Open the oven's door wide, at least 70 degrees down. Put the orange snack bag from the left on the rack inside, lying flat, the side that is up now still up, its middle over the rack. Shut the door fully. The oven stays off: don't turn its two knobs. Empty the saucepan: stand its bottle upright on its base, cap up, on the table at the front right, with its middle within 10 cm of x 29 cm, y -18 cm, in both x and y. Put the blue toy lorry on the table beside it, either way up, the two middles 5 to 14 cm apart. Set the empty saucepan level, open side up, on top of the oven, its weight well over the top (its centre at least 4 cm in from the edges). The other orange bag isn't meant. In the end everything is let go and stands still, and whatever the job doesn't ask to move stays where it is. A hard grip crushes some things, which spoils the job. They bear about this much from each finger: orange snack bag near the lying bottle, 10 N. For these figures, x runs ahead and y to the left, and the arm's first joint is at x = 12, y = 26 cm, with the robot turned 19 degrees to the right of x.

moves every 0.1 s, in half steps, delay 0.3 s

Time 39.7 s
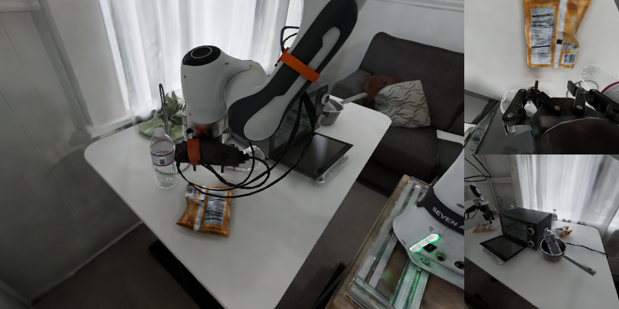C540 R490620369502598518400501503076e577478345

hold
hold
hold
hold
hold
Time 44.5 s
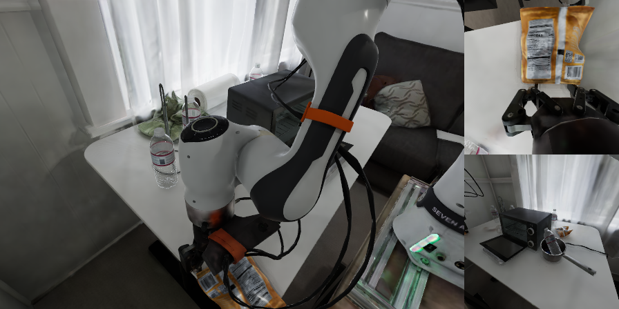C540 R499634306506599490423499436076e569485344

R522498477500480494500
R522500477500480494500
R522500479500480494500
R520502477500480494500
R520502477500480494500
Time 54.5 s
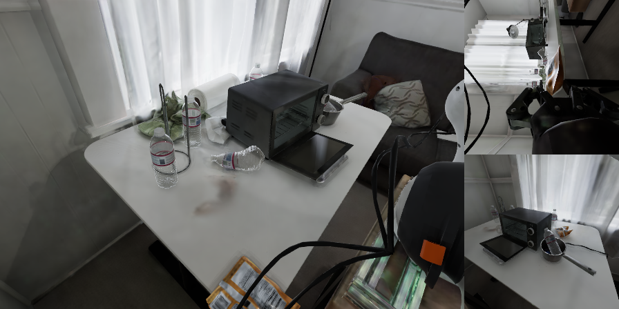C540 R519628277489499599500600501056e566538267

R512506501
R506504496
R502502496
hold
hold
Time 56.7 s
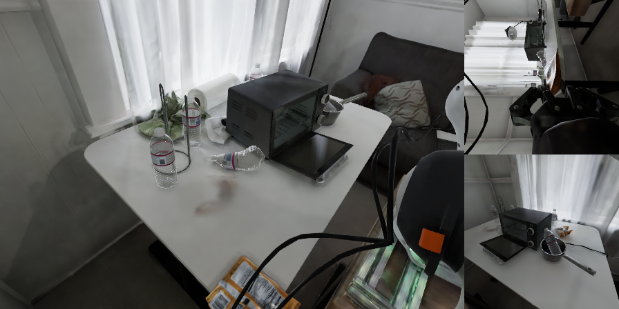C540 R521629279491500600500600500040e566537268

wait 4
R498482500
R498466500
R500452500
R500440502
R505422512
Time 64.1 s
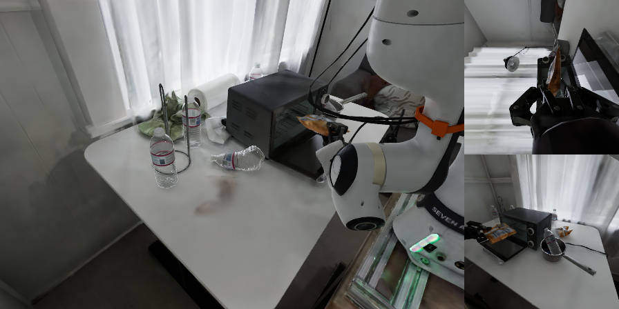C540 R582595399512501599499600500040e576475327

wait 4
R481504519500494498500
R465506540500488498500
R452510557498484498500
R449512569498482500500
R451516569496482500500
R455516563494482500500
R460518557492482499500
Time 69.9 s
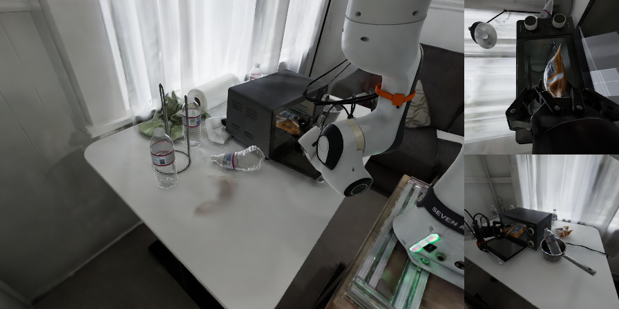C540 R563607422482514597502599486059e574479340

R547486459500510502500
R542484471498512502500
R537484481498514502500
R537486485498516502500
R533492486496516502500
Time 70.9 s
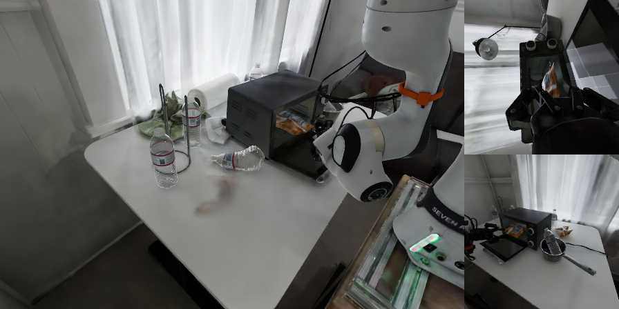C540 R576606414492519598501598481059e580474338

R522502498490510495487
R518498499494508496500
R510498499496506496500
R508498501498504496500
R508500501
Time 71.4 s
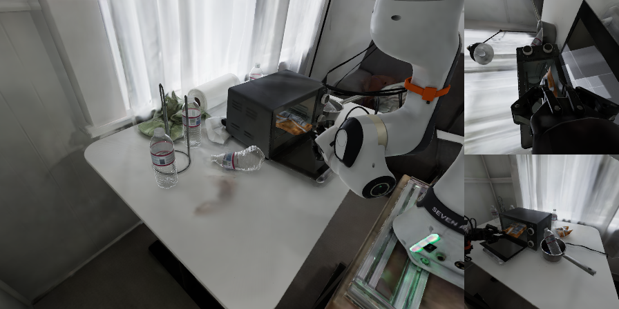C540 R579607413496525597500597475033e583471339

R508500501
R508500501
R506498500
hold
hold
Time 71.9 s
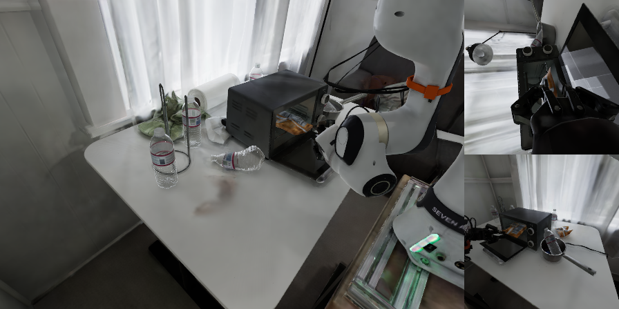C540 R579607413497526597501597474033e585471339

hold
hold
hold
hold
R490502505
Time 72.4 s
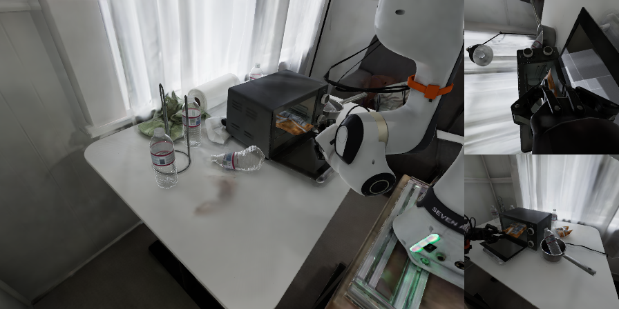C540 R580607413498526597501597474033e585470339

R481502511
R470502522500498500500
R462502529500496500500
R459502537500494500500
R457504541498492500500
R457506545498490500500
R459508547498490500500
R459510547500490500500
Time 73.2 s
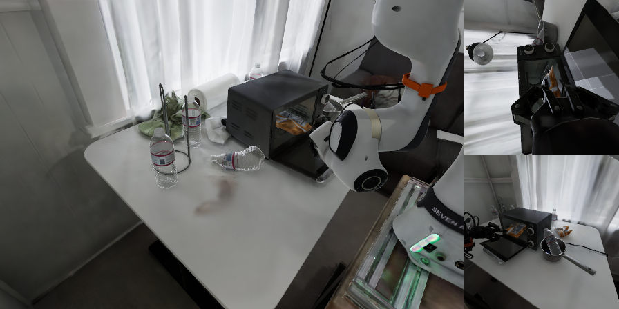C540 R576606416498525597501597475033e585470339

R459510545500488500500
R459514543498488500500
R463516539498490498500
R469518536498490498500
R476520528500492498500
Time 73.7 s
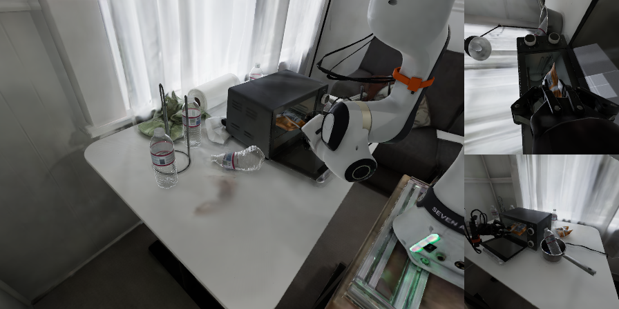C540 R569605423493525596501597475033e586470341

R478520524500492498500
R478522523498492498500
R476522524498492498500
R476520526498492498500
R478520526500492498500
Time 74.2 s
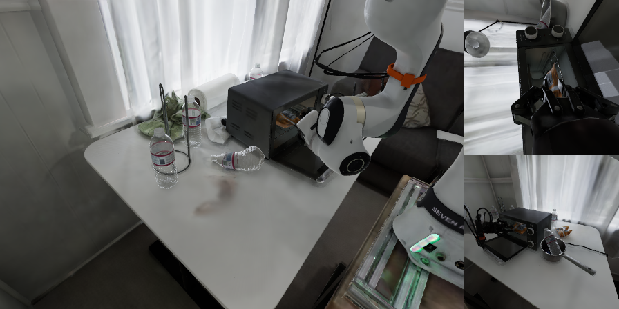C540 R566604427491525596502597475033e586471342

R482520523500492498500
R485522517500494498500
R487522513498494498500
R489522511498494498500
R489522511498494498500
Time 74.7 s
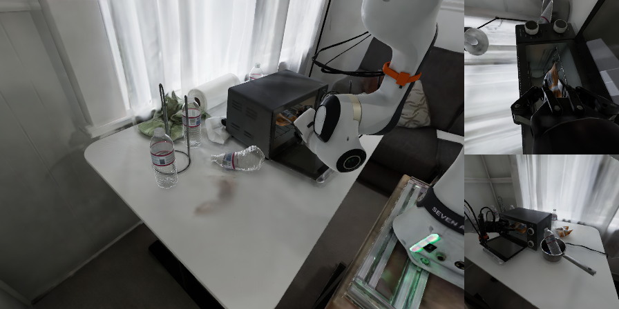C540 R564604429490525596502597475033e586471343

R489520511498494498500
R491518509
R493514508
R496510502
R498504500
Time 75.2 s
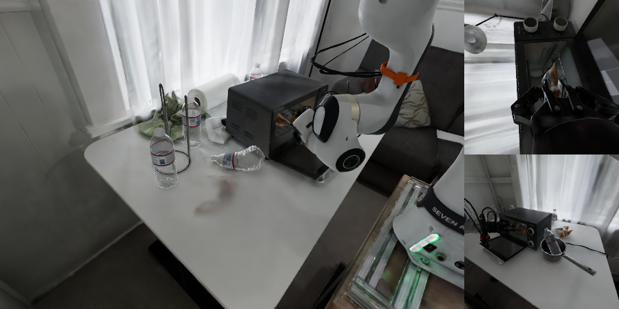C540 R563606430489526596504597474033e585472344

hold
R498498496
R500498496
R500498496
R500498496
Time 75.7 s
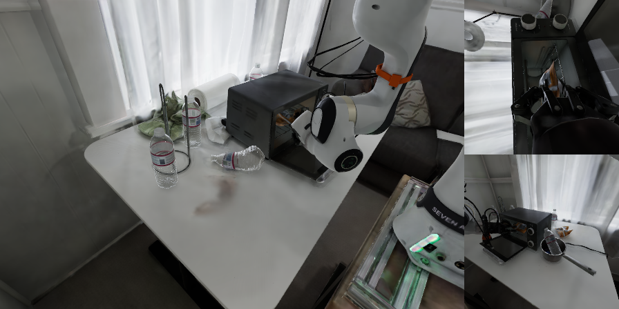C540 R562607431488526596505596474033e583473345

R500498496
R500498496
R500498496
R502498498
R502496498
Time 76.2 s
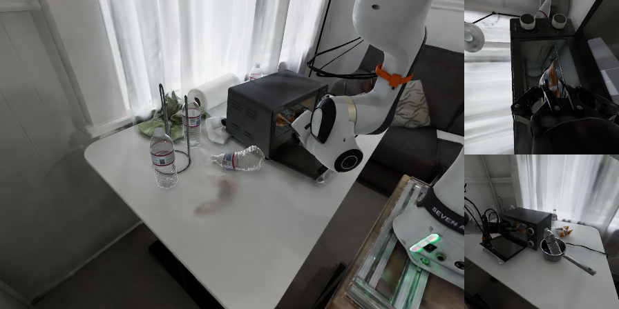C540 R562607430488527596504596474033e583473344

R502496498
R514494477
R527490454
R535488428500504502500
R538484413498510502500
R529478402496522502493
R515472397492530503493
R506472416494526502495
R500476416490528499494
R504482414486534499494
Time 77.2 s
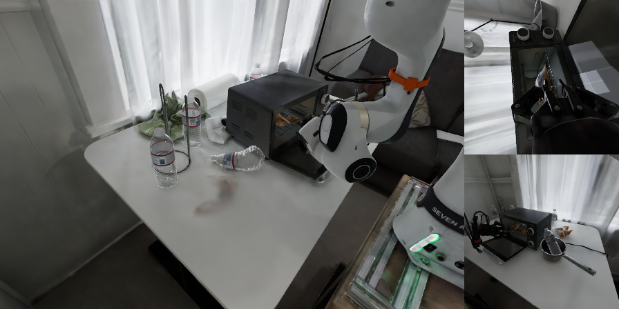C540 R568608417495531595499595469025e586470340

R505486430486530497494
R498486422484530497494
R494488417482534499494
R495490429484528497495
R490492421484530499494
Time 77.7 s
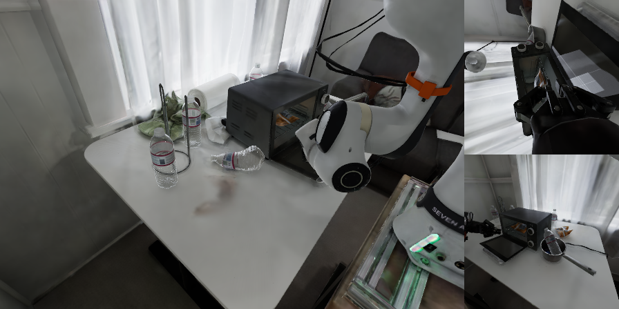C540 R568606403510537593492593464019e591466334

R492494413482534499494
R495496427484528497495
R490502421484530499493
R490508415484536499493
R493510429486530497495
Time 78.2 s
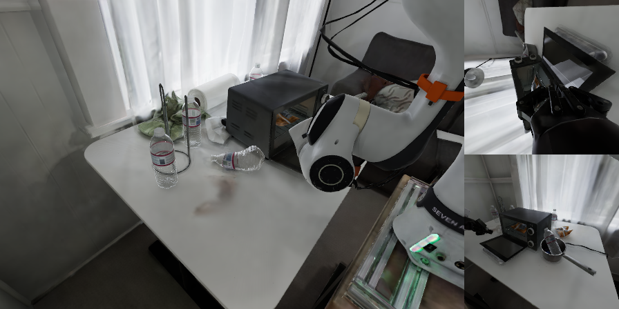C540 R568605388528546584481589458007e595464330

R487522427488532497500
R488536423490536495500
R492536437492532493500
R489550435497534492500
R488560437499536490500
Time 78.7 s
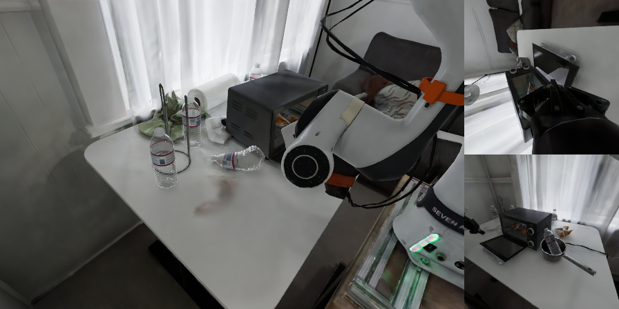C540 R567606377540554574470584455000e594464328

R490558443501532490500
R493564457503526492500
R498564470503520492500
R504560478503518492500
R503550480502514494500
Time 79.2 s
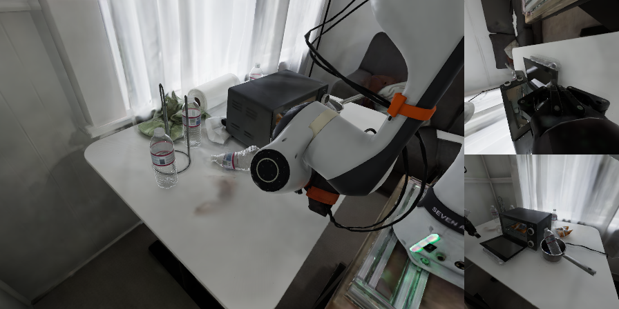C540 R564615367554557562461582458000e583470328

R505546486502512496500
R505540490502510496500
R506536494500508496500
R506534496500506496500
R504534498500506498500
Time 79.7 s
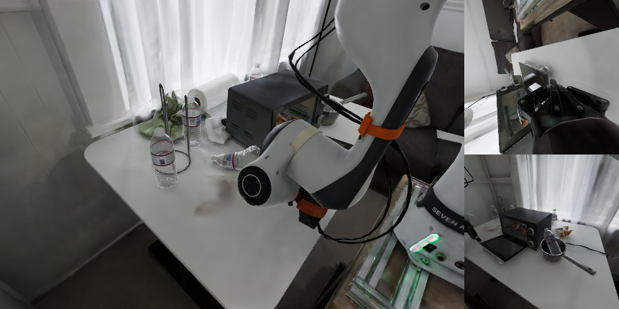C540 R565623366558555560461583461000e575476329

R504534498
R504532500
R502526500
R502520500
R500516502
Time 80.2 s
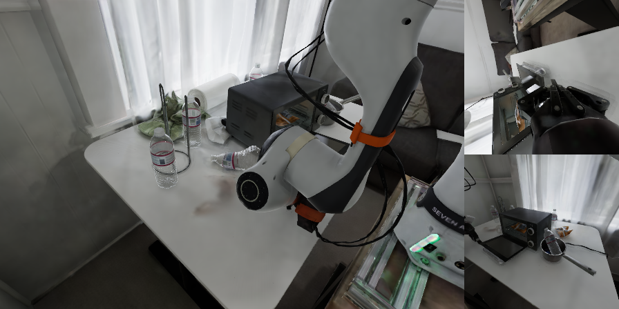C540 R566626366559555558461583461000e572478329

R500514502
R500514500
R500514500
R500512500
R498508498
R498504498
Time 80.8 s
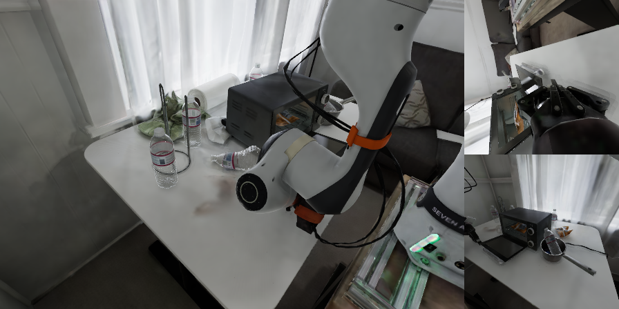C540 R566628366560555558460583461000e571480330

R498500496
R500496496
R500496496
R502496496
R502496498
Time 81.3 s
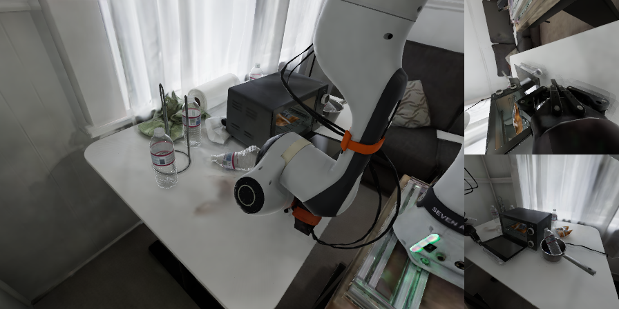C540 R566630366560554558461584462000e569481329

R504496498
R502496498
R502496500
R502496500
R500496500
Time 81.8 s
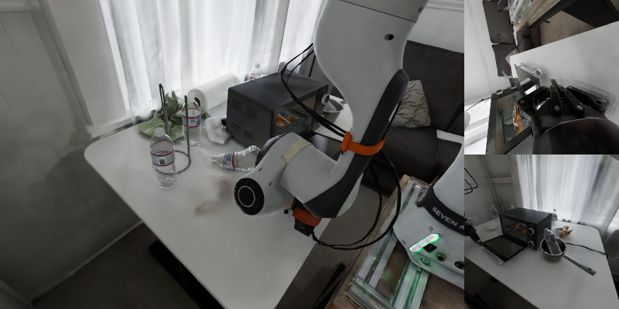C540 R566629366560554558461584462000e569481329

R509496509
R519496515
R526496524
R532496528
R532498530
R532498532
R522498526498494502500
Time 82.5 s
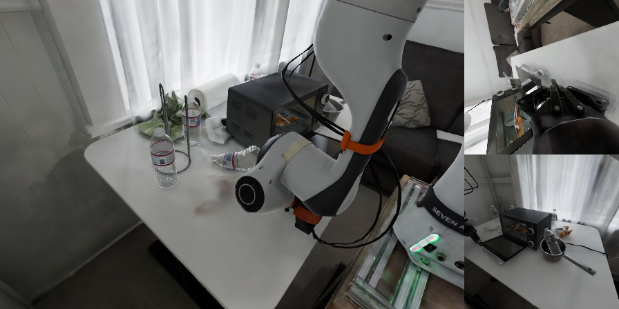C540 R569629368562553557461585464000e569481329

R515498519496494502500
R507498513496494504500
R503498510496494504500
R503486512498494502500
R503476514
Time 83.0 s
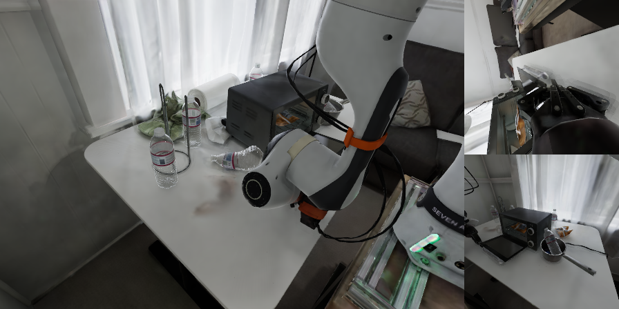C540 R572629371563553557461585464000e570480330

R501466514500496498500
R501456516502496496500
R500444522505496492500
R500432526507496488500
R498422530509496487500
